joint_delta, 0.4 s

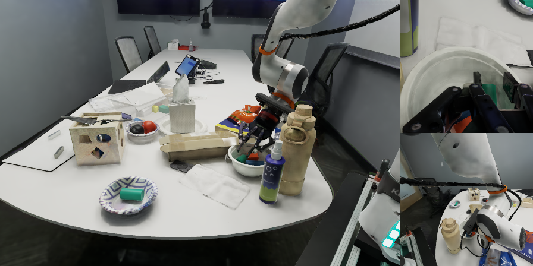R joints -1 30 -27 -133 66 107 -7, 413 -29 72, 7 81 -59, 95 12 28, 33. Camera 71 567 467, 60 -66 -44, -73 -68 3

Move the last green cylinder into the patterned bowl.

R505514503504518513481500
